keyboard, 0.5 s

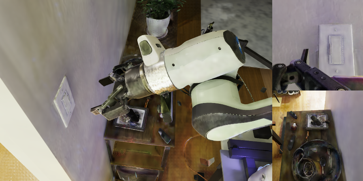R -99 466 353, -82 57 9, -12 -1 -99, 87. Camera 1046, 0 78 63, 100 0 0

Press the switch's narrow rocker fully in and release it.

> d2
